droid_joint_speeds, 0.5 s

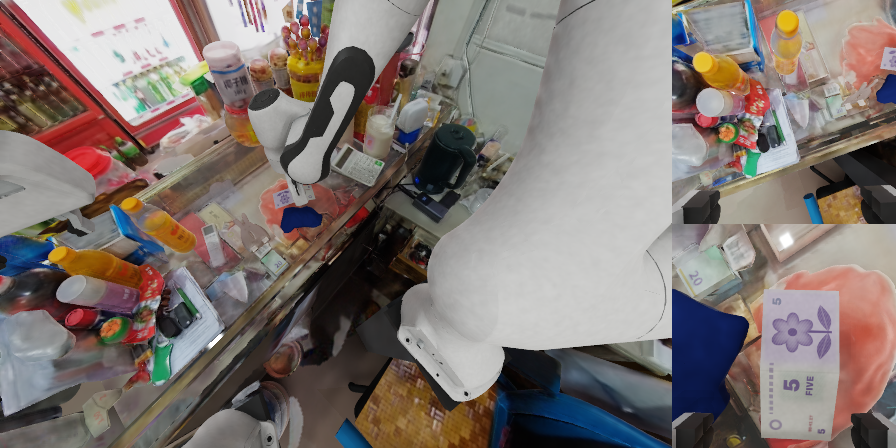R joints -25 41 33 -127 -56 149 19, 487 -128 58, -3 -8 -100, 98 -19 -2, 78. L joints 0 -38 0 -160 0 121 45, 325 236 361, -2 -1 -100, 1 -100 1, 78. Camera 59 -20 600, 42 -24 -88, -50 -87 0

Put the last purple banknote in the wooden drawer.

[0.04, 0.08, -0.04, 0.06, -0.04, 0.02, 0.03, 0.00, 0.00, 0.00, 0.00, 0.00, 0.00, 0.00, 0.00, 0.00]
